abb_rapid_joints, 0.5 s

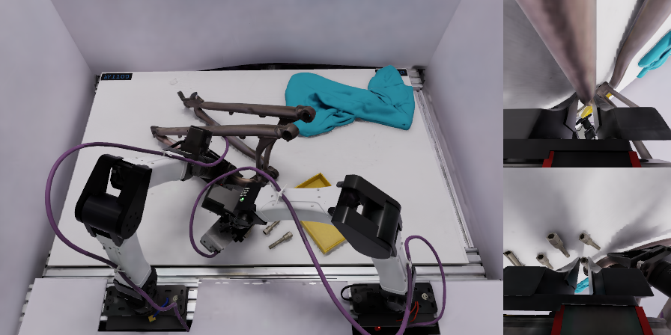R joints 67 115 80 -39 12 -74, 227 58 38, 29 16 -95, 60 74 30, 18. L joints -21 103 53 -11 17 -75, 334 88 29, 34 -44 -83, 66 -52 54, 28. Camera -176 24 953, 51 1 -86, 0 -100 -2
T_ROB_R: MoveAbsJ [66.9,115.5,79.8,-39.4,11.5,-73.5], vmax, fine, tool0;
T_ROB_R: g_MoveTo 17.7;
T_ROB_L: MoveAbsJ [-21.2,103.2,53.1,-10.8,16.8,-75.0], vmax, fine, tool0;
T_ROB_L: g_MoveTo 28.2;

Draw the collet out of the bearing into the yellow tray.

T_ROB_R: MoveAbsJ [69.0,115.6,81.6,-39.4,13.8,-70.3], vmax, fine, tool0;
T_ROB_R: g_MoveTo 0.0;
T_ROB_L: MoveAbsJ [-20.6,103.5,53.9,-11.2,16.6,-74.9], vmax, fine, tool0;
T_ROB_L: g_MoveTo 0.0;
